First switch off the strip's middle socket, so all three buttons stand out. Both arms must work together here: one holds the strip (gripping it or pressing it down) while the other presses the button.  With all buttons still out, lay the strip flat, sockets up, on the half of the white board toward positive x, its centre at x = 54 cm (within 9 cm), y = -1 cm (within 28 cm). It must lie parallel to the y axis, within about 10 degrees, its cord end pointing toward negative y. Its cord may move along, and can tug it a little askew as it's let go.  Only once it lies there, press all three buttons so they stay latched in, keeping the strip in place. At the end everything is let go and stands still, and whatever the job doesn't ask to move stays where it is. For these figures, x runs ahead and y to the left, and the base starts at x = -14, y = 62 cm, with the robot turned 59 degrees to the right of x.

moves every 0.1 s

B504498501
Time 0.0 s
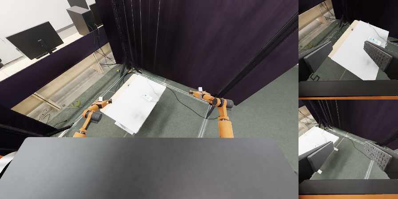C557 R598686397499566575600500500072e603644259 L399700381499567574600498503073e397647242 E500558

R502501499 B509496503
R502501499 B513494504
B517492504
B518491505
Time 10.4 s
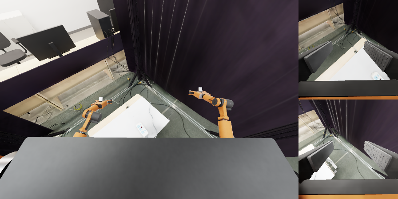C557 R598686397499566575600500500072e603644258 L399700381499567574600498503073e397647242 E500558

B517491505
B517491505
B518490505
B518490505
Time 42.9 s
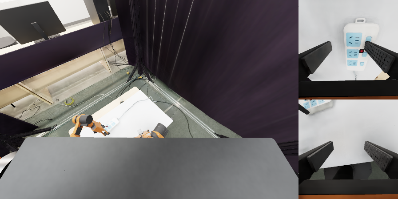C557 R477705301470591528584511554073e571646246 L406727315520598506430510571075e398647234 E500558

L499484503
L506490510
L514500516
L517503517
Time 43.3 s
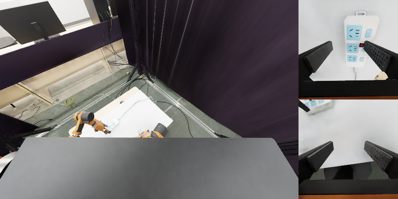C557 R477705301470591528584511554073e571646246 L409725318520598505430511570073e400647237 E500558

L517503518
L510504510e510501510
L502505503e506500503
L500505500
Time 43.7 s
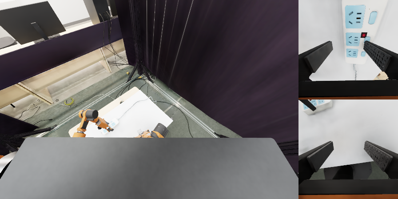C557 R477705301470591528584511554073e571646246 L412726323520598505430510570073e403647241 E500558

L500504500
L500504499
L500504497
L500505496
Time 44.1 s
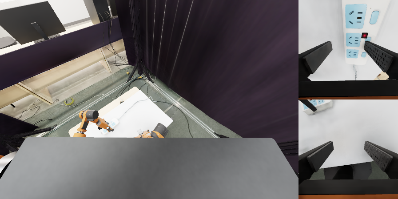C557 R477705301470591528584511554073e571646246 L413727323520598506430510570075e403647241 E500558

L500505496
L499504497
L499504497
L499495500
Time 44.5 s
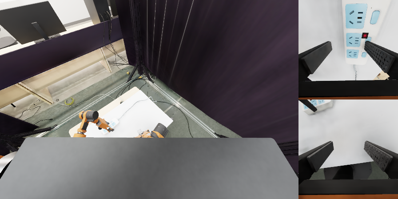C557 R477705301470591528584511554073e571646246 L413727322520598506430510571075e403647241 E500558

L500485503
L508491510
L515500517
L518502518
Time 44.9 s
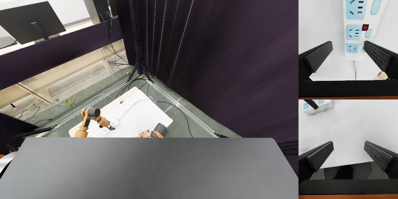C557 R477705301470591528584511554073e571646246 L416725326520598505430511570073e405647245 E500558

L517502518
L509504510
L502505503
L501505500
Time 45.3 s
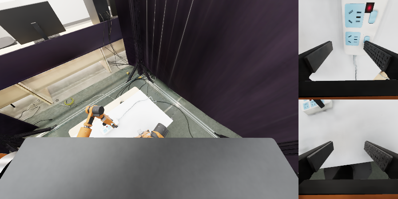C557 R477705301470591528584511554073e571646246 L420726330520598505430511570073e407647248 E500558

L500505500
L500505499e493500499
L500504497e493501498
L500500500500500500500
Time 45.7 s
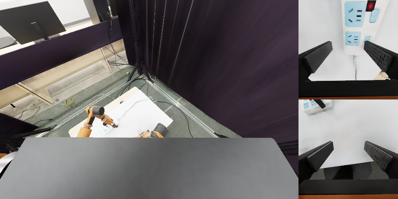C557 R477705301470591528584511554073e571646246 L420726331520598506429510570074e406647248 E500558

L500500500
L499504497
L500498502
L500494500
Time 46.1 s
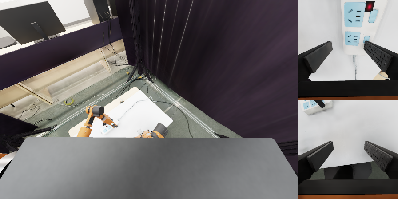C557 R477705301470591528584511554073e571646246 L420726331520598506429510570074e406647248 E500558

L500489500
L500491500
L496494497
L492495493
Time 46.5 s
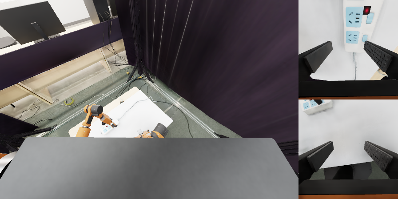C557 R477705301470591528584511554073e571646246 L419722330520598506429510570074e406647248 E500558

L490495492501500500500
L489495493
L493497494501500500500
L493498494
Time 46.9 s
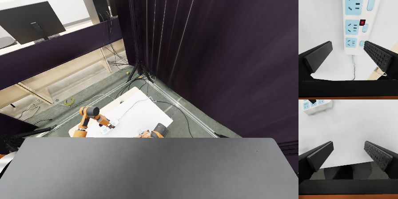C557 R477705301470591528584511554073e571646246 L415720327520598507429509570074e404647244 E500558

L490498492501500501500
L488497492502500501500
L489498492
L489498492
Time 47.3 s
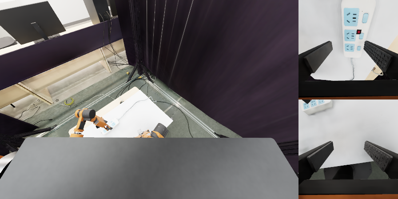C557 R477705301470591528584511554073e571646246 L411719324519598509429507570074e402647239 E500558

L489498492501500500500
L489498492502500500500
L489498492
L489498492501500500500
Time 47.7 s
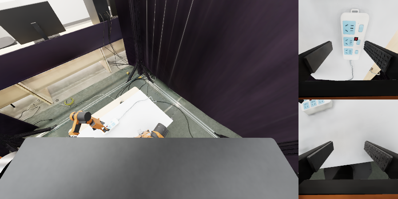C557 R477705301470591528584511554073e571646246 L406718320519597511429506570074e399647235 E500558

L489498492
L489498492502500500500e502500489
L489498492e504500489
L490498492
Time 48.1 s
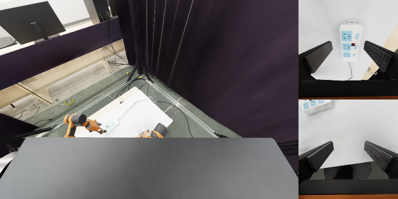C557 R477705301470591528584511554073e571646246 L401717317519597514429504570074e399646231 E500558

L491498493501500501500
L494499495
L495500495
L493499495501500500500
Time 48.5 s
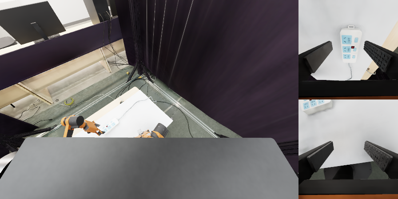C557 R477705301470591528584511554073e571646246 L398716315518597515429503570074e398646228 E500558

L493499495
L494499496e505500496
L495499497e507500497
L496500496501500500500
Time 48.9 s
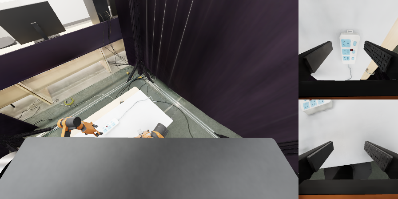C557 R477705301470591528584511554073e571646246 L395715313518597516429502570074e398646226 E500558

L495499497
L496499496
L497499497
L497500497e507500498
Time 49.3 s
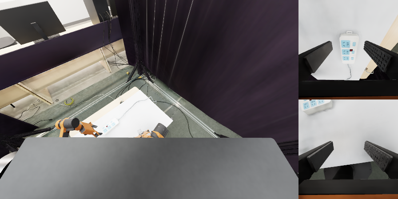C557 R477705301470591528584511554073e571646246 L394715312518597516429501571074e398645224 E500558

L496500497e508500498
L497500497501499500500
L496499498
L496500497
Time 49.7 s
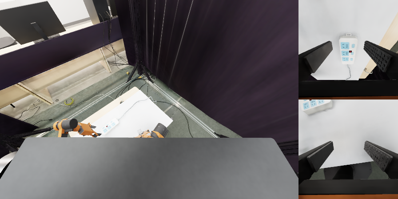C557 R477705301470591528584511554073e571646246 L392714311518597517429501570074e399645223 E500558

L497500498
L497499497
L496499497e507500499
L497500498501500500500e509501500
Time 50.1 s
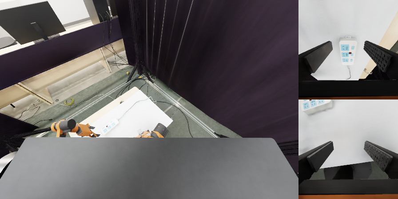C557 R477705301470591528584511554073e571646246 L390714310518597518429500570074e400645223 E500558

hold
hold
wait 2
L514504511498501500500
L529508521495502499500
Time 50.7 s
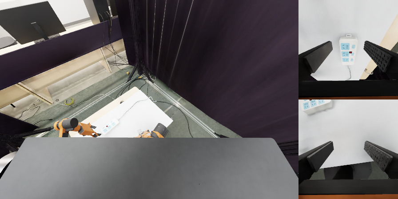C557 R477705301470591528584511554073e571646246 L394715312518597515429502571074e402646227 E500558

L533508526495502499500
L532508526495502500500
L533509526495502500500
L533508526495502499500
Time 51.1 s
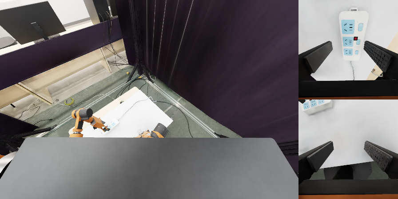C557 R477705301470591528584511554073e571646246 L408719323519598507431509572074e408647241 E500558

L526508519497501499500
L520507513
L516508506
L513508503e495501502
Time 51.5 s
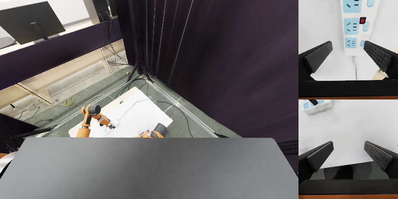C557 R477705301470591528584511554073e571646246 L417723328520598505432510572074e411647247 E500558

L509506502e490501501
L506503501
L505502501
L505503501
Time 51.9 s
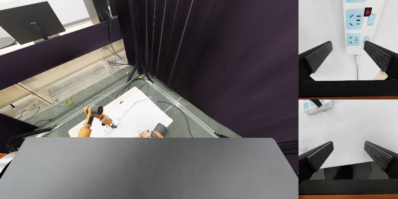C557 R477705301470591528584511554073e571646246 L420724329520598505432510573074e410647248 E500558

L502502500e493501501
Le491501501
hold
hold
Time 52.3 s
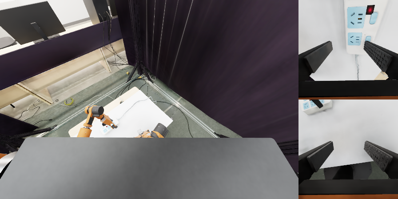C557 R477705301470591528584511554073e571646246 L420724329520598505432510572074e408647248 E500558

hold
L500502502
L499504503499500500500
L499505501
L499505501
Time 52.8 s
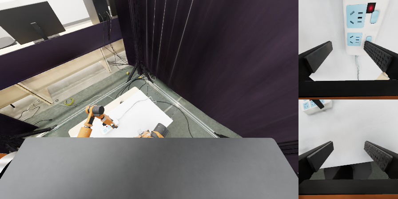C557 R477705301470591528584511554073e571646246 L420726329520598504432511572074e408647249 E500558

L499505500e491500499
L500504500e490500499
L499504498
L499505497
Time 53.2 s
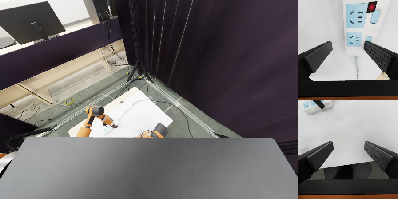C557 R477705301470591528584511554073e571646246 L420727330521598505432511572074e405647249 E500558

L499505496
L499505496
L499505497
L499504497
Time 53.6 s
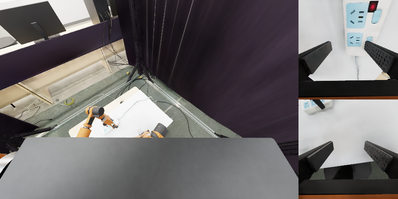C557 R477705301470591528584511554073e571646246 L421727330521598506432510573076e405647248 E500558

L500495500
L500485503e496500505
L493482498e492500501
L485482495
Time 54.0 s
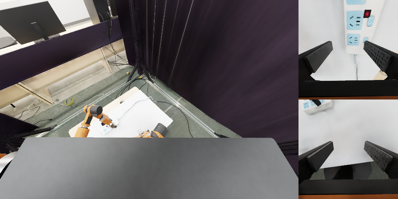C557 R477705301470591528584511554073e571646246 L418722328520598504432511572073e403647247 E500558

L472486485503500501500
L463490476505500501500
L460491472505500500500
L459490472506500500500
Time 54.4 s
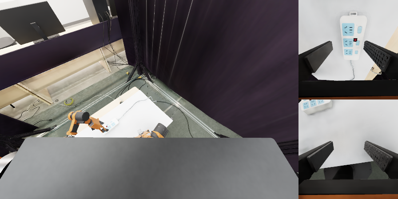C557 R477705301470591528584511554073e571646246 L403717319520597512432505573073e395646234 E500558

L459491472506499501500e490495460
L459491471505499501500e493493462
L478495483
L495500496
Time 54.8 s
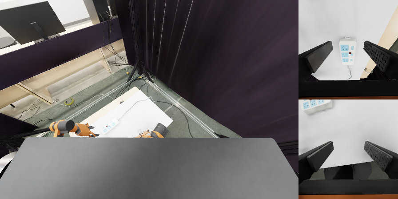C557 R477705301470591528584511554073e571646246 L389714310518597517431500573073e391644221 E500558

hold
hold
hold
hold
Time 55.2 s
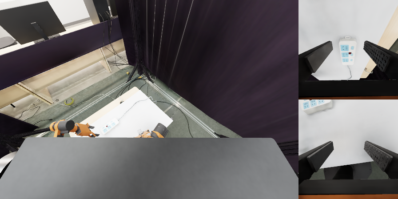C557 R477705301470591528584511554073e571646246 L389714310518597517431500573073e391644221 E500558

hold
hold
hold
hold
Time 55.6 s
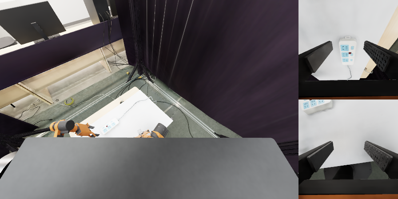C557 R477705301470591528584511554073e571646246 L389714310518597517431500573073e391644221 E500558

hold
hold
hold
hold
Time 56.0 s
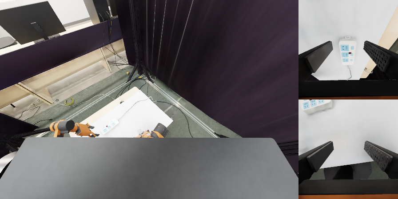C557 R477705301470591528584511554073e571646246 L389714310518597517431500573073e391644221 E500558

done
